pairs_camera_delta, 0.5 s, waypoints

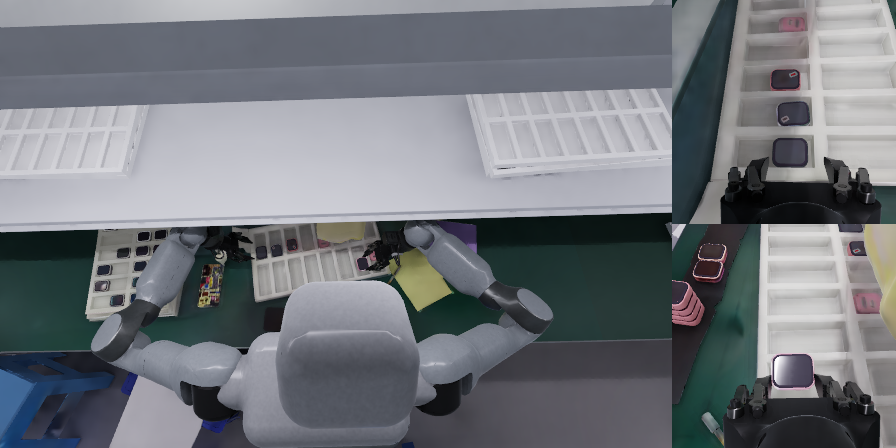R 109 143 1316, -48 42 77, -20 -91 37, 50. L -314 99 1338, 50 25 83, 19 90 -39, 64. Camera 1343, -2 -39 -92

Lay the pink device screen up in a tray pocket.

R: position x=-2 y=-1 z=+7 rotation rx=+0.4 ry=+2.0 rz=-1.1 grip=-12 | L: position x=+0 y=-1 z=+10 rotation rx=-0.2 ry=-2.6 rz=+1.0 grip=-1
